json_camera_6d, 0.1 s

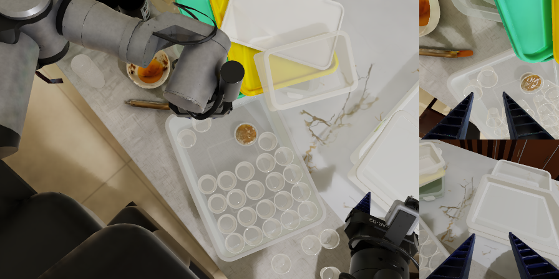R 336 120 779, 36 -60 71, 91 38 -15, 55. L -17 -53 881, 0 16 99, 100 0 0, 48. Camera 965, 0 -15 -99
{"right": {"position": [0.336, 0.120, 0.779], "rotation": [0.179, -0.706, -0.685, 0.914, 0.376, -0.149], "gripper": 0.055}, "left": {"position": [-0.017, -0.053, 0.881], "rotation": [-0.002, -0.988, 0.156, 1.000, -0.002, -0.001], "gripper": 0.048}}

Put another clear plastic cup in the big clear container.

{"right": {"position": [0.336, 0.120, 0.780], "rotation": [0.178, -0.706, -0.685, 0.915, 0.375, -0.149], "gripper": 0.055}, "left": {"position": [-0.019, -0.053, 0.880], "rotation": [0.034, -0.985, 0.171, 0.999, 0.030, -0.024], "gripper": 0.047}}
